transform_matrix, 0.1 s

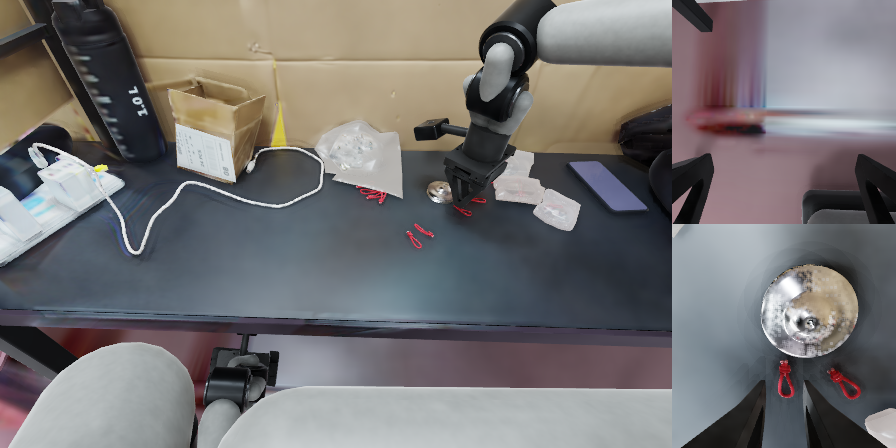R 480 -156 27, -1 0 -100, 70 -71 -1, 23. L 359 246 -364, 51 9 -85, -1 -99 -11, 89. Base. Camera 64 62 392, 69 -1 -72, 0 -100 2
right matrix: 0.710 0.704 -0.011 0.480 0.704 -0.710 0.002 -0.156 -0.006 -0.009 -1.000 0.027; gripper: 0.023
left matrix: 0.859 -0.014 0.512 0.359 -0.070 -0.993 0.090 0.246 0.508 -0.113 -0.854 -0.364; gripper: 0.089
base: 0.000 0.000 0.000

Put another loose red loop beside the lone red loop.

right matrix: 0.708 0.707 -0.008 0.481 0.707 -0.708 0.003 -0.156 -0.004 -0.008 -1.000 0.025; gripper: 0.025
left matrix: 0.858 -0.014 0.513 0.359 -0.070 -0.994 0.089 0.246 0.509 -0.112 -0.854 -0.364
